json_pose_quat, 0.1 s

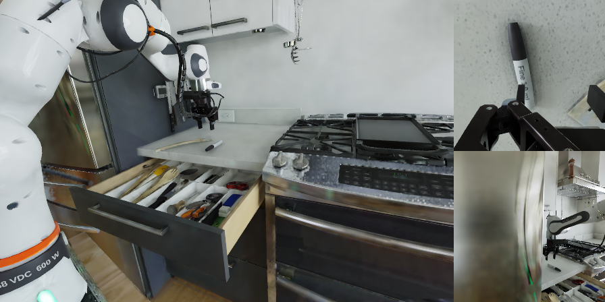R 694 240 90, 2 1 -100, -6 100 0, 70. Camera 13 -510 312, 69 64 -32, 66 -75 -8
{"arm": {"position": [0.694, 0.240, 0.090], "rotation": [0.012, -0.029, 1.000, 0.002], "gripper": 0.070}}

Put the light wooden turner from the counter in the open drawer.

{"arm": {"position": [0.683, 0.286, 0.089], "rotation": [-0.004, 0.040, 0.999, -0.002]}}
